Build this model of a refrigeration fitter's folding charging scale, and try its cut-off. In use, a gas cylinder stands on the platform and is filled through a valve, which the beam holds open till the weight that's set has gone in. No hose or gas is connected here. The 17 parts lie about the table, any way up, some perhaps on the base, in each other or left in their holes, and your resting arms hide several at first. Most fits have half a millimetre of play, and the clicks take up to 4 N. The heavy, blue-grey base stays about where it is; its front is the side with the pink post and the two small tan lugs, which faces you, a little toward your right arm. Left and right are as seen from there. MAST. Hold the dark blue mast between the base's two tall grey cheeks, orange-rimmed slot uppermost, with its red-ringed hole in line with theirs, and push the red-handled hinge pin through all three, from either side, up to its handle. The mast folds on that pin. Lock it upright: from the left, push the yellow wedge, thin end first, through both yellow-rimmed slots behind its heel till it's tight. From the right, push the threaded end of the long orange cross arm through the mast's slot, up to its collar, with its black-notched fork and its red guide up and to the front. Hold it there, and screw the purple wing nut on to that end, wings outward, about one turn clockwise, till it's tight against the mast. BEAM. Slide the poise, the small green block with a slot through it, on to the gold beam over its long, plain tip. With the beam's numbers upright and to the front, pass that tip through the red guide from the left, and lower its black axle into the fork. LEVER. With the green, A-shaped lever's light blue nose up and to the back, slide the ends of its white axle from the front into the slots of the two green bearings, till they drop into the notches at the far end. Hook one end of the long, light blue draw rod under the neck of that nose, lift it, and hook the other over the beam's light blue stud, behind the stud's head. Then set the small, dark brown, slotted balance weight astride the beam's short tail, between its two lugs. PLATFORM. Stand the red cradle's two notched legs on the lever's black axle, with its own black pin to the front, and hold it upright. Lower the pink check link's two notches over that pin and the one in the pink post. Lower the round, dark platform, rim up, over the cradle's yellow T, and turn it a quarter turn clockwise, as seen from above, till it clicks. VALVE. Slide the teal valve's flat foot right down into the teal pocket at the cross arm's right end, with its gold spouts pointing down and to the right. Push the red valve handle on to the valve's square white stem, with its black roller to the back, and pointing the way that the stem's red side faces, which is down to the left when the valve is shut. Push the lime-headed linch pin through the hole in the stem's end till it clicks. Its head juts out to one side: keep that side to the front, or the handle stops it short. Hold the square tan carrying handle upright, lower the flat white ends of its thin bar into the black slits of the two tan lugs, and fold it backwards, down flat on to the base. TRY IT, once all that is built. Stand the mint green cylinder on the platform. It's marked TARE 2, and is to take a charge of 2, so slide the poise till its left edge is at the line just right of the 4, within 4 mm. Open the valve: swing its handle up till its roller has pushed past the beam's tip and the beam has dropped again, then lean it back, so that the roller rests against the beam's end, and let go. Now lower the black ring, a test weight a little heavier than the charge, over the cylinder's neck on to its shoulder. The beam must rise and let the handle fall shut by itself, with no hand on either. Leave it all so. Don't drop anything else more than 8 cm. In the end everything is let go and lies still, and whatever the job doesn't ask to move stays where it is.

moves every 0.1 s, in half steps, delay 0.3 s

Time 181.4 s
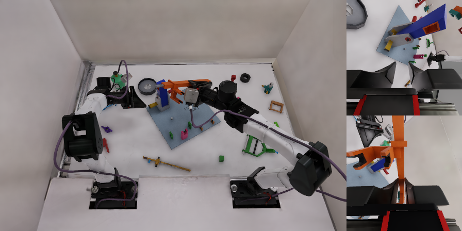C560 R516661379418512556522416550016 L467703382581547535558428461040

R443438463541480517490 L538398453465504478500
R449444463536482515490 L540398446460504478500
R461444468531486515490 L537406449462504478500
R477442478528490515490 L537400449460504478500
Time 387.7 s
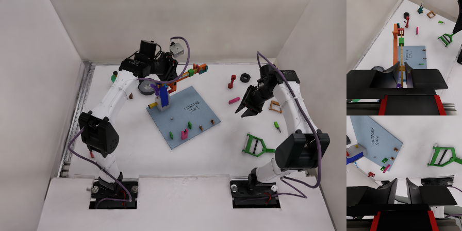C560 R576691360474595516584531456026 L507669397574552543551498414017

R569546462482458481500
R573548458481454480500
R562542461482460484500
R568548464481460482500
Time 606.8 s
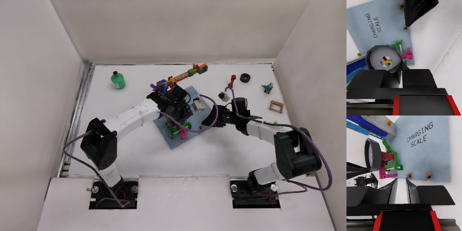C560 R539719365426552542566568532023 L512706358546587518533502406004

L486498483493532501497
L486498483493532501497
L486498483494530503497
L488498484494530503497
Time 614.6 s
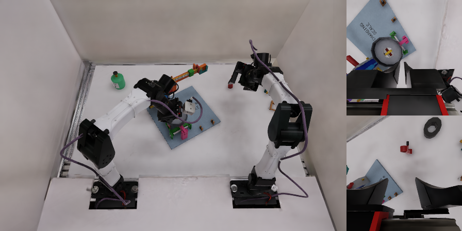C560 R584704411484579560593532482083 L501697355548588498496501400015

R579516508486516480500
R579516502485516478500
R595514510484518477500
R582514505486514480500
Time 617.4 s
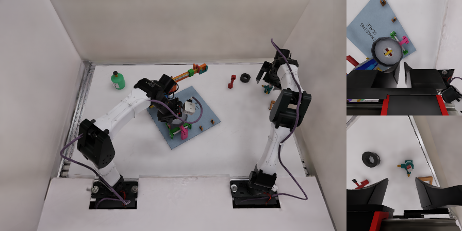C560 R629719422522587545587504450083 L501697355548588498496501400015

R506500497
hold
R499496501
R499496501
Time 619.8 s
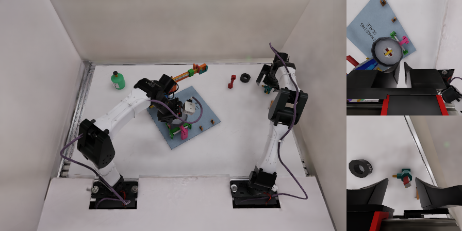C560 R633729426524587543587500450083 L501697355548587498496501400015

R505506509
R504502507
R504500507
R504500507
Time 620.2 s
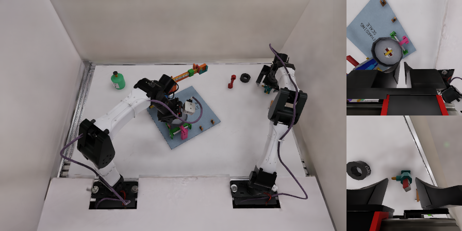C560 R634731427525587543587500450083 L501697355548587498496501400015

R503500506
R503500503
R501502501
hold
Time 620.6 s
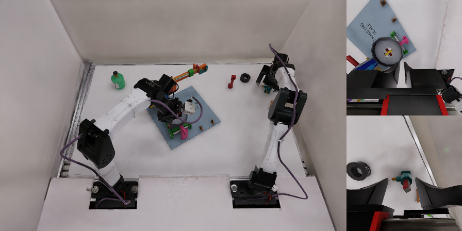C560 R634730427525586544587500450083 L501697355548587498496501400015

hold
hold
hold
R497502500499500501460
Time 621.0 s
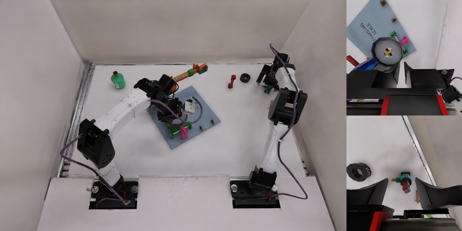C560 R635730428525586544587501450083 L501697355548587498496501400015

R499502499499500501460
R499502499499500501460
R497500497499500501460
R497500497499500501460
R497500497499500501460
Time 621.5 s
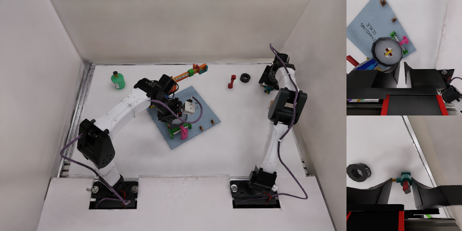C560 R635731428525586545587501450057 L501697355548587498496501400015

hold
hold
hold
hold
hold
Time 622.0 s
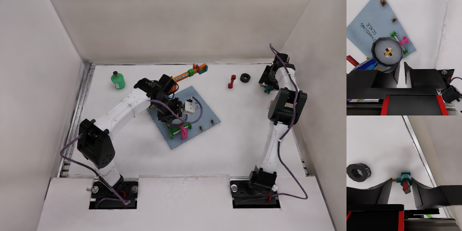C560 R635731428525586544587501450057 L501697355548587498496501400015

hold
R488480490497500500490 L494482511501492504500
R477460478496500501490 L488466525503486509500
R466428485503488497490 L486432541510480507500
R459394492512480492490 L480414549513476507500
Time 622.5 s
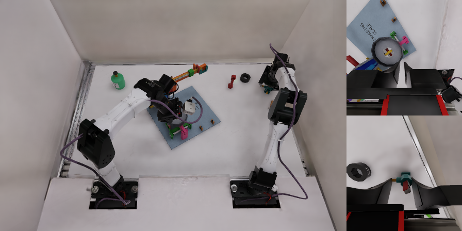C560 R635731428525586544587501450057 L502697355548587499496501400015

R446366504523468484490 L474400552517472506500
R437344518535458478490 L473392553518470505500
R448366524533464480490 L474434533510478507500
R450374525537464478490 L472434537513474505500
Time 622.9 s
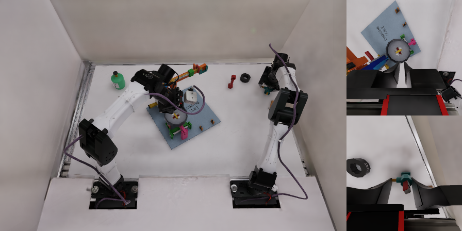C560 R632727425523587543589499454057 L503681365551585512504511401015

R448386521538462476490 L470430547517472503500
R443400507535462476490 L480426569523470498500
R440392510538462476490 L489434579527472494500
R444382514543462476490 L493458578523474495500
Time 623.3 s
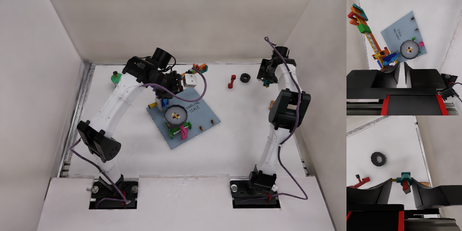C560 R625713425521580556595496470057 L502667372552581526515521403015

R461398517537472481490 L497482558516480499500
R463404510536474480490 L508488572519480496500
R459408506536472480490 L512488582521480494500
R452416496533472480490 L514484591524480491500
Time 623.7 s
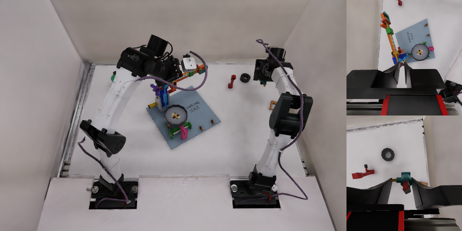C560 R618707424517574565598491484057 L502657381553575540525531408015

R442402491539466477490 L518492601526480489500
R437388491545464474490 L520498605524480491500
R451400494542470477490 L514496585521482491500
R448398491543470476490 L517506588520482492500
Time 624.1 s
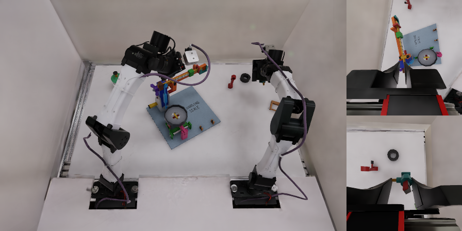C560 R614702422514568572599485494057 L504657390552571548531536412015

R448402489545468474490 L516512590520482492500
R454420486537474478490 L513512578519484493500
R447412479542470477490 L513522587519482493500
R446402474547470475490 L513528592520480492500
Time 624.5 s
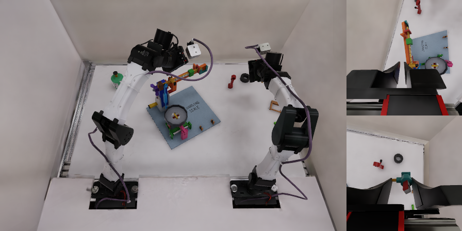C560 R606694419509557582597475507057 L508658402553564557538542418015

R453416476540474479490 L509520579517482492500
R449410469545472477490 L509526582517482492500
R447406467549470473490 L507526584519482491500
R439420447550468469490 L507528584519482491500
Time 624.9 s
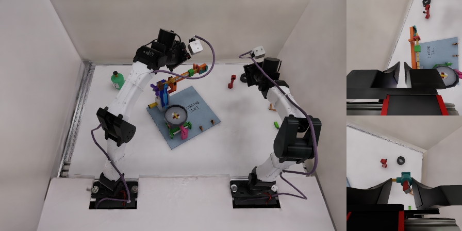C560 R600689413502549587592465517057 L511662413552558563544545422015

R434418439552464468490 L505530581519482491500
R431414456553460469490 L501534568513482493500
R430420470550458469490 L497536555510484496500
R428428505545454469490 L496524539507486499500
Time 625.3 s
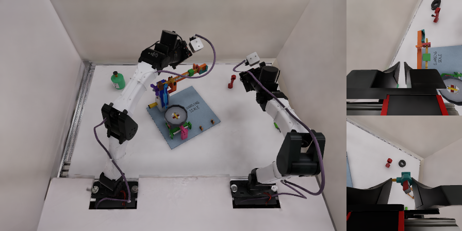C560 R594685406496538592586454523057 L512666421551553568548547426015

R421440527539450469490 L494514528504490499500
R421442539536450469490 L492508521504490499500
R418448544536450469490 L491500517504492499500
R415438541540450470490 L492496515507492499500
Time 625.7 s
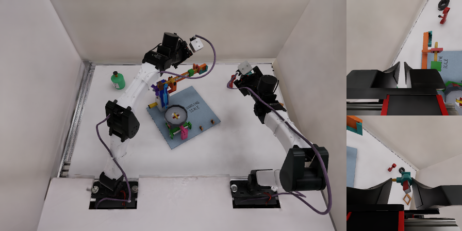C560 R585678403480524595572438531057 L513671427549551571552548429015

R414428537546450470490 L494496514507492499500
R414426531548450472490 L495498513504492499500
R414428529549450470490 L496500507503494500500
R416432524550450472490 L496500504
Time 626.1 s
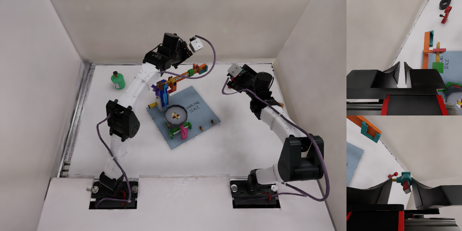C560 R577679409464523591557428540057 L513671428548550572553549430015

R417436520550452472490
R418440515552452473490 L499504499
R416442510553454475490 L500504497
R418448506554454476490
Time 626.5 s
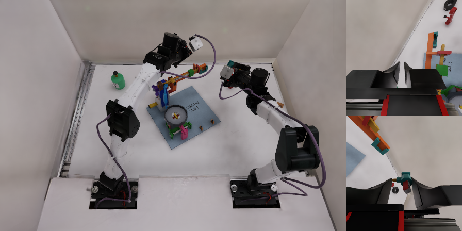C560 R566676415446516582536416540057 L512671429546548574555550433015

R421452503553456478490 L500496497
R438454498546466484490 L500496497
R445456494543468487490 L500496497
R449458493540472490490 L500496497
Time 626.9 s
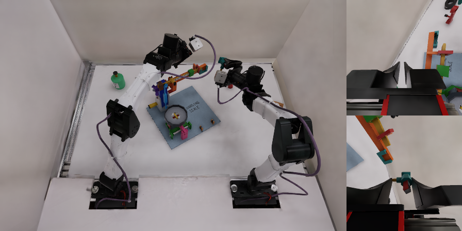C560 R558675418433512573520408533057 L512672429546549574555550433015

R451460494537474490490 L500496497
R455468493533476491490 L500496497
R459470492530480494490 L500496497
R463470490528482495490 L500496497
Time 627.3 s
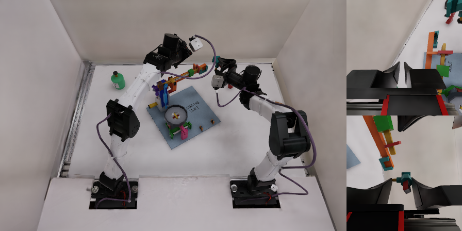C560 R551675419424508564510403523057 L512672429546549574555550433015

R466474493524484496490 L500496497
R468476495523486498490
R472474494520488498490
R476472492518490499490
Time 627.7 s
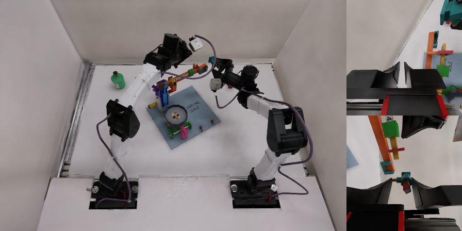C560 R548676419420507560505402518057 L512672429546549574555550433015

R480468491517492501490
R482466492516494502490 L500496497
R482468492514494500490
R483470494513494502490
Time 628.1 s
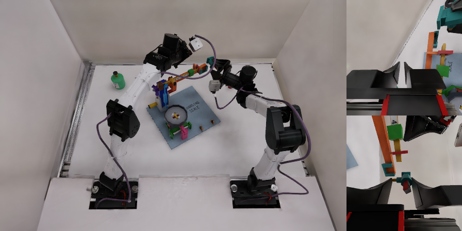C560 R546677419418506557503401515057 L512672429546549574555550433015

R486474494511496500490
R492482494508498500490
R497490497
R500494497
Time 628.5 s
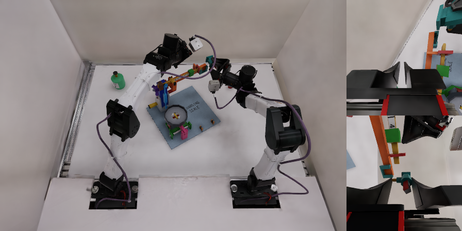C560 R545675419417504556503401512057 L512672429546549574555550433015

hold
R496498496506496497490
R489498494513492496490 L500496497
R483500494514488495490 L501496499
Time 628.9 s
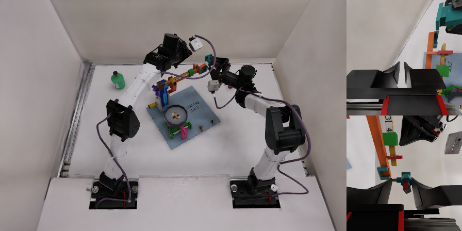C560 R544673419417502555503400509057 L512672429546549574555550433015

R480508494514488495490 L501496499
R482518498509490495490 L501496499
R486524502504492496490 L501494499
R491528503 L500494500
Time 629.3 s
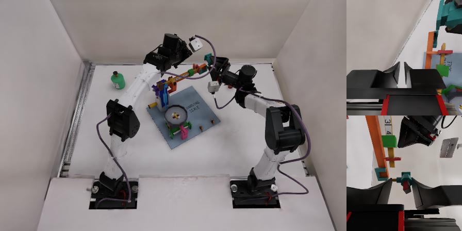C560 R543671418415500552502400503057 L512672429546549574555550433015

R496532504 L500496500
R497526503
R500530503
R500532500
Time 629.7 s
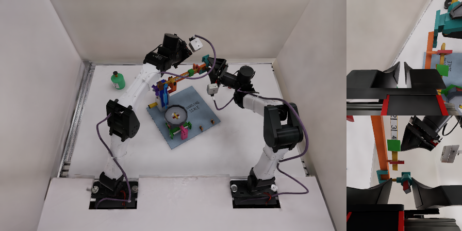C560 R541673418413500549500400499057 L512672429546549574555550433015

R500538500
R501544501493500498490
R501550501490500498490
R500556500489500500490
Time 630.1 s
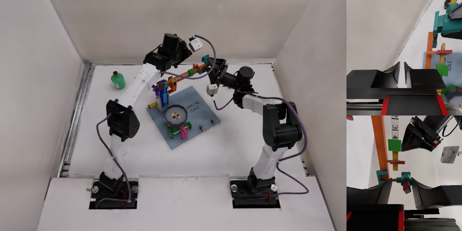C560 R541673418413498548500400497057 L512672429546549574555550433015

R501554499489502500490
R501548499489502500490
R501540499490502498490
R501534499490502498490
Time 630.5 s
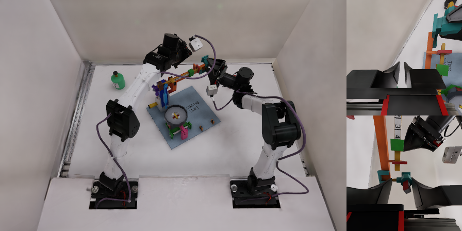C560 R540675418412498548500400496057 L512672429546549574555550433015

R501534499490502498490
R501536499490502498490
R501532499490500498490
R501526501492500500490
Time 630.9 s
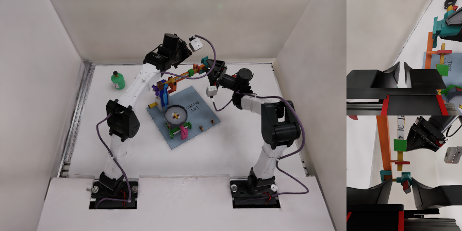C560 R540676418412498548500400496057 L512672429546549574555550433015

R501516501
R501508501
R503504500
hold
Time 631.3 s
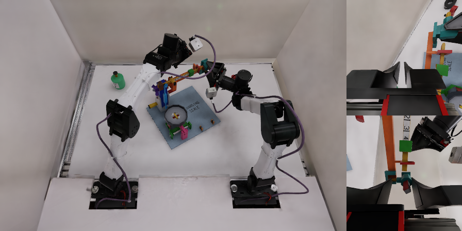C560 R540680418412500548500400499057 L512672429546549574555550433015

hold
R503504500
R503508500
R504510502
R503512503
R503508503
R504506502
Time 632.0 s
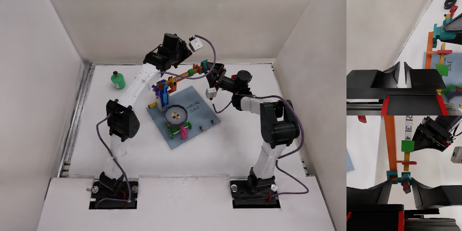C560 R540681418412501548499400500057 L512672429546549574555550433015

hold
R504496502
R503494503
R503494503
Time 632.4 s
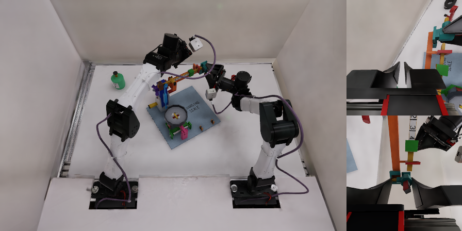C560 R540683418412502548499400502057 L512672429546549574555550433015

R503496503
R504496502
hold
R500500500
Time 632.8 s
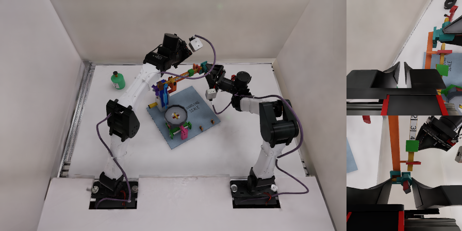C560 R540683418412502548499400502057 L512672429546549574555550433015

hold
hold
R500504500
R500504500
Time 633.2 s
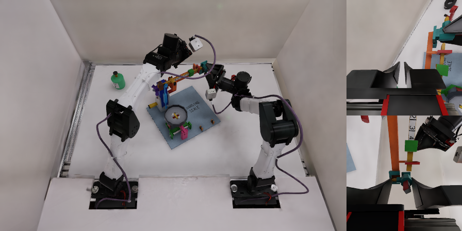C560 R540683418412500548500400500057 L512672429546549574555550433015

hold
hold
hold
hold
hold
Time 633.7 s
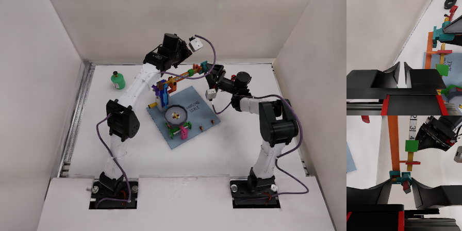C560 R540683418412501548500400501057 L512672429546549574555550433015

R503500500
R503500500499498501490
hold
R503500500
hold
R503498500
R503498500
hold
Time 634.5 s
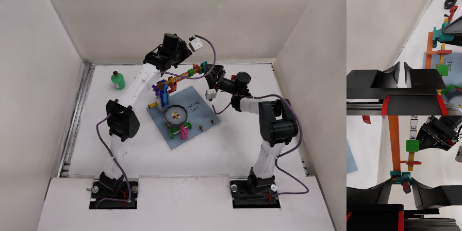C560 R540684418412501548500400502057 L512672429546549574555550433015

hold
hold
hold
hold
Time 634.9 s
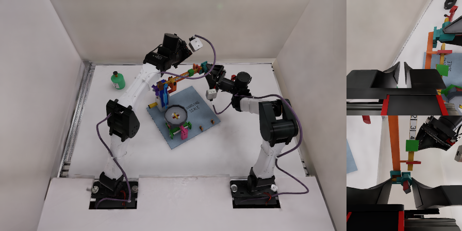C560 R540683418412500547500400502057 L512672429546549574555550433015

hold
R500502500
hold
hold
hold
R500502500
hold
hold
hold
hold
hold
hold
R501502501
R503500500
hold
hold
hold
hold
R500500500
hold
hold
hold
hold
R500502500
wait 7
R500504500
hold
hold
hold
hold
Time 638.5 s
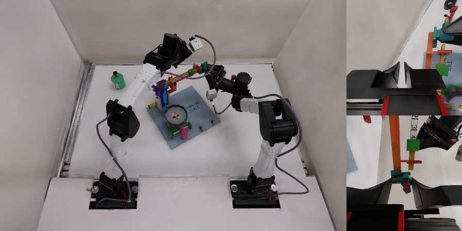C560 R541684418412500547500400501057 L512672429546549574555550433015

hold
R500502500
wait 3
R500502500
hold
R500504500
